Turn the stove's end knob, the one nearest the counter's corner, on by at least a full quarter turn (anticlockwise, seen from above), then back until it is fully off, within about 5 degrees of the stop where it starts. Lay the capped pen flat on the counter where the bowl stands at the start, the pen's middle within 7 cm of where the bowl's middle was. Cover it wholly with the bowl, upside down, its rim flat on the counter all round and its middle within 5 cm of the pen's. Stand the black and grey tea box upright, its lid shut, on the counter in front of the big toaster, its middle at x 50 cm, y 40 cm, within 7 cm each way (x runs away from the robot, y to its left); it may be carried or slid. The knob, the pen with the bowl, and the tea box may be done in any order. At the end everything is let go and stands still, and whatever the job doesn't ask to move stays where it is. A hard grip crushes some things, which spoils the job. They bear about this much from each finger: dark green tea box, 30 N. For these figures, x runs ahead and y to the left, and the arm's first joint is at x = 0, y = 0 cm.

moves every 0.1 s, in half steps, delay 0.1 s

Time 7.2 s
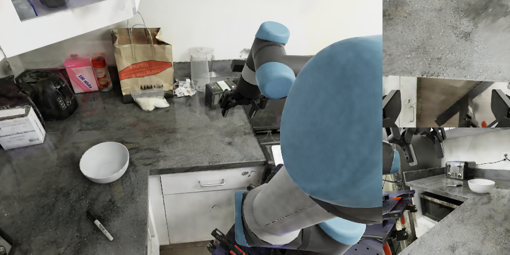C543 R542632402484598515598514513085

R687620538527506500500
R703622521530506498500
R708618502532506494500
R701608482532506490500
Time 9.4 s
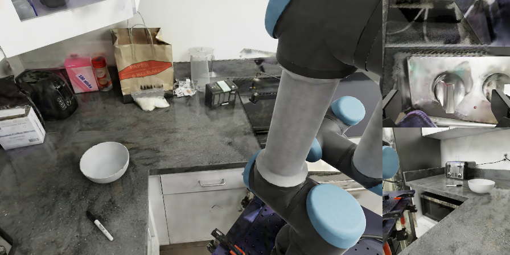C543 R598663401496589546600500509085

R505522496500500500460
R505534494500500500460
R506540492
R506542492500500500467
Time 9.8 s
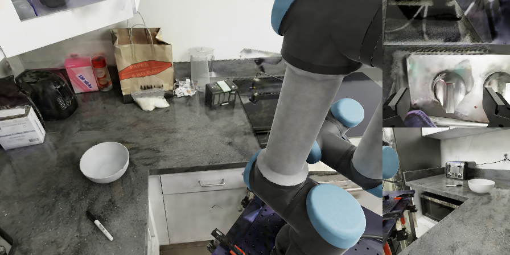C543 R598665401495589546600500510061

R506540492500500500482
R505538494500500500491
R505536494500500500491
R505532494
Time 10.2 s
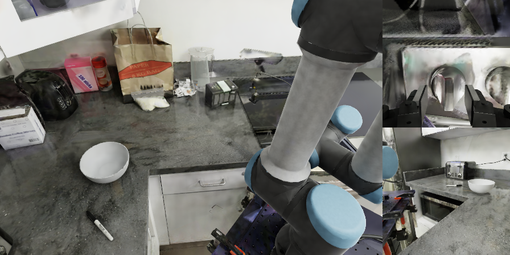C543 R598670400495589546600500510036

R505530494
R505526496
R504522497
R502520501
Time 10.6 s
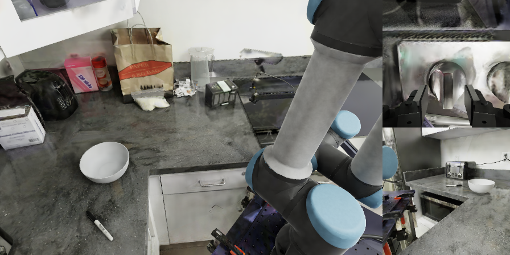C543 R599674399495589546600500510036

R503518504
R502516505
R501514507
R501512507
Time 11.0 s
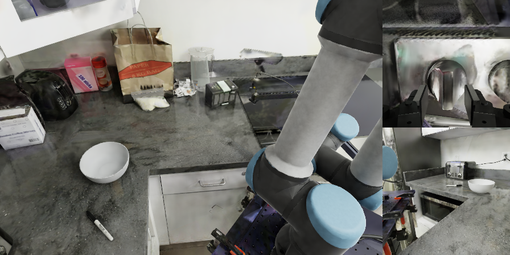C543 R599676400495589546600500510036

R501510507
R502510505
R502508505
R502508505
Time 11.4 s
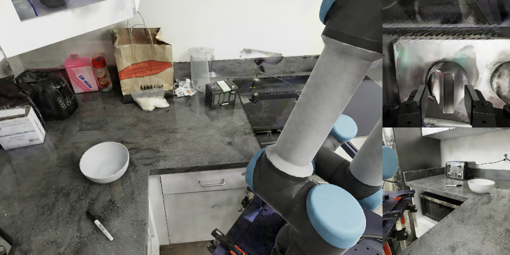C543 R599677400495589546600501510036

R503508504
R504508505
R503506504
R503506504
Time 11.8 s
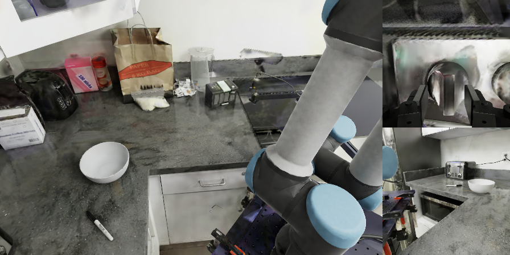C543 R598678401495589546600501510036

R503506504
R503506504
R504506506
R504506506
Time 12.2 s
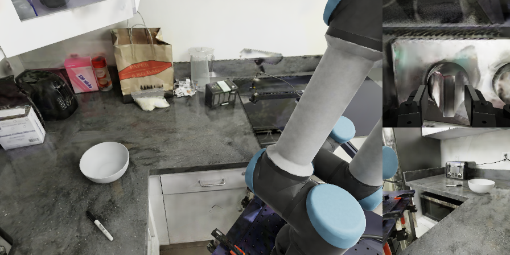C543 R598679401495589546600501510036

R504506506
R503506504501500498483
R503504504501500498483
R504502502501500498483
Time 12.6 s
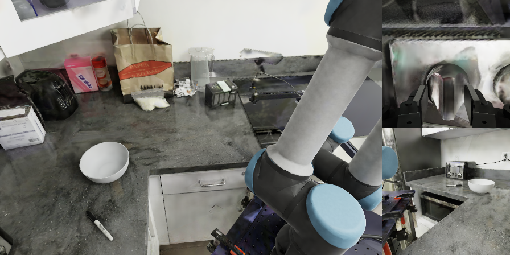C543 R598680402495589546600500510036

hold
hold
hold
hold
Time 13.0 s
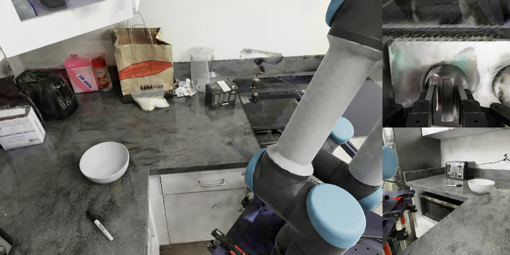C543 R599680402496588546600500510019

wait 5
R500500500500476487500
R500500500502450474500
R500500500503412454500
R500500500505380437500
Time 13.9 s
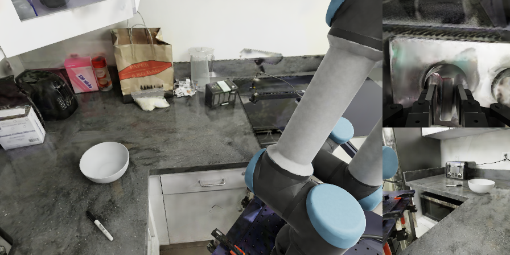C543 R599680402496589546598495518019

R499500502506356427500
R497500501508342419500
R497500501507336416500
R497498501509330412500
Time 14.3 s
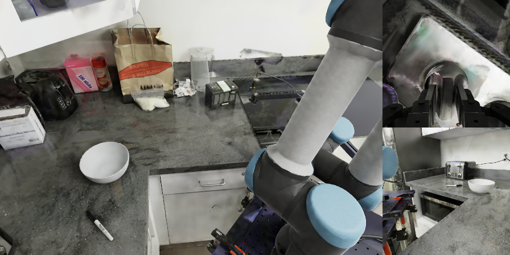C543 R599680402496589546570470565019

R496498498507330412500
R496500498507330412500
R496500498507348420500
R496500498506366431500
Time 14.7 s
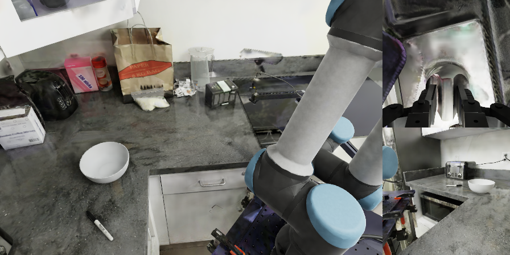C543 R599680402496589546506454589019

R496500498503402450500
R496500498502438470500
R496500498501466485500
R496502498499484493500
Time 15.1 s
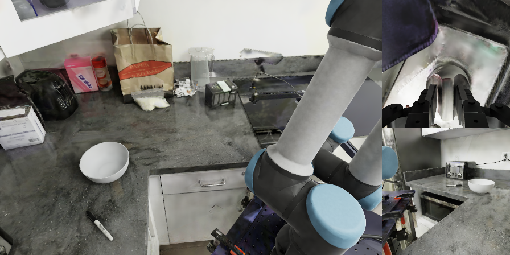C543 R599680402496589546457457579019

R496502498499492497500
hold
hold
hold
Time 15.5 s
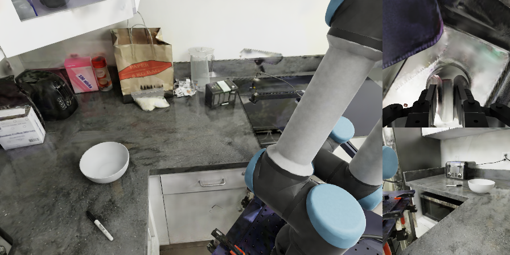C543 R599680402495589546452458577019

R496500498497528514500
R496500498496558529500
R496500498495596549500
R498500499494626564500
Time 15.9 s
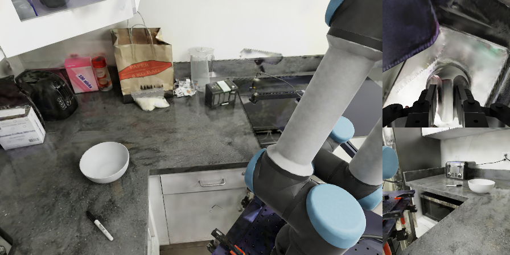C543 R599680402496589546462456581019

R498500499493646575500
R498500499492658581500
R498502499492664586500
R496502498493670588500
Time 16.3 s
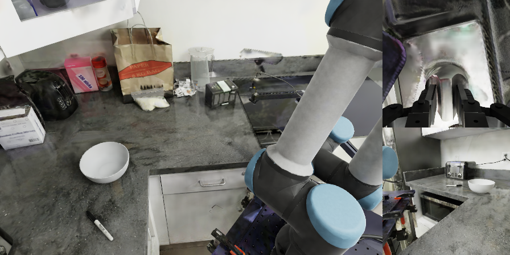C543 R599680402496589546523456587019

R496502498492670590500
R496502498492672590500
R496500498492656581500
R496500498494638573500
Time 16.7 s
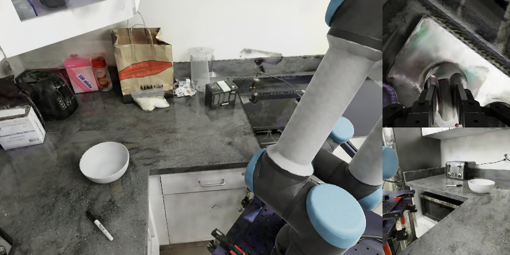C543 R599680402496589546581476554019

R498500499495610558500
R498500499496582543500
R498500499497552528500
R498500499498532517500
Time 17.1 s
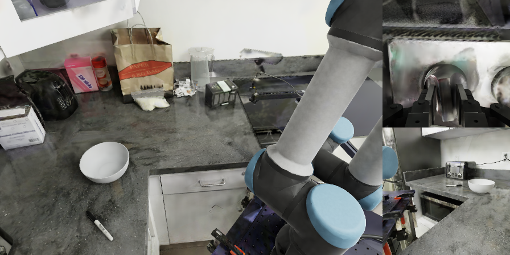C543 R599680402496589546600500509019

R498500499499518511521
R500500500499510506521
R500500500501506503521
R500500500499504502520
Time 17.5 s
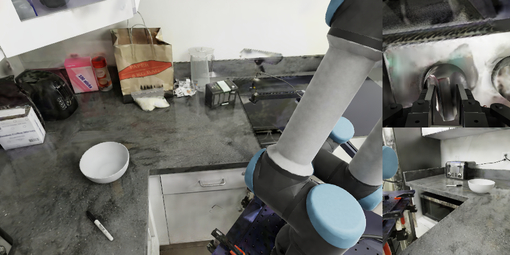C543 R599680402495589546600506498027

R499498502500502500506
hold
hold
hold
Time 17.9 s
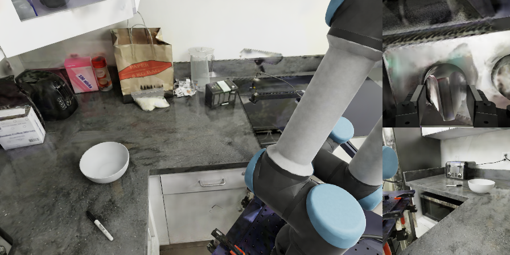C543 R599680402496589546600507497040

hold
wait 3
R501474485501486494500
R503448472501472485500
R501416476502472488500
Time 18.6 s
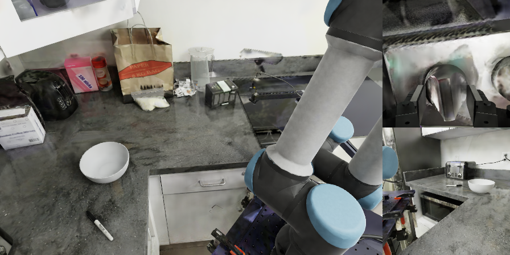C543 R599679402496589546600505499040

R501394485501478489500
R498380495501486494500
R498372504502494496500
R497400505
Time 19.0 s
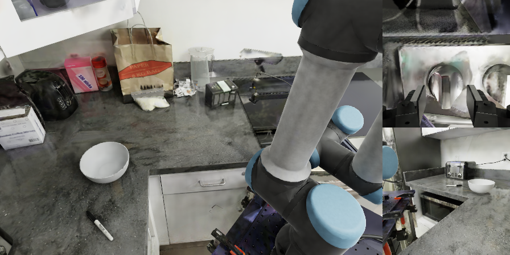C543 R599668400496589546600500509040

R498430504
R496460503
R497480501
R497490501
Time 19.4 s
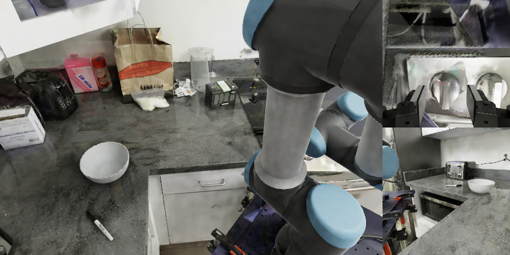C543 R599658400496589546600500509040

R500496500
hold
hold
hold
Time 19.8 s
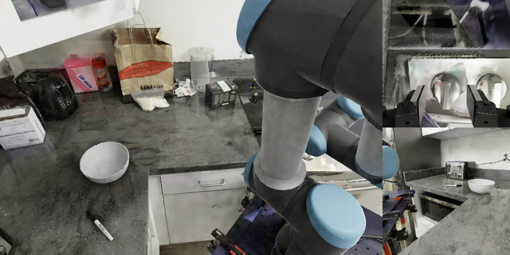C543 R599657400496589546600500509040

hold
R499502502497498501500
R494500508
R484498519495494502500
R471496530492490503500
R455492544488486505500
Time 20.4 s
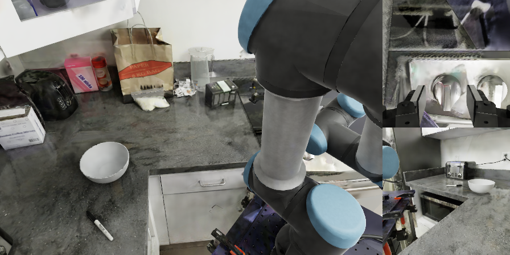C543 R598656401495589546599500510040

R439490557486482506500
R420488569484478505500
R400486581480474503500
R377486590479472502500
